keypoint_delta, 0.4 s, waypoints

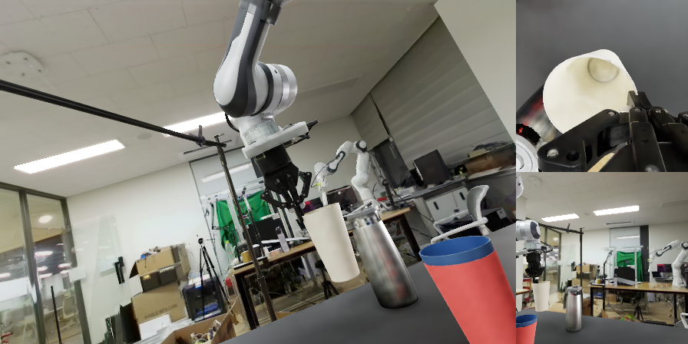R 99 2 563, 13 99 4, -99 13 3, 3. Camera 272, 7 -21 97, 95 32 0

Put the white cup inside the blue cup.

R531442421493502490502500490
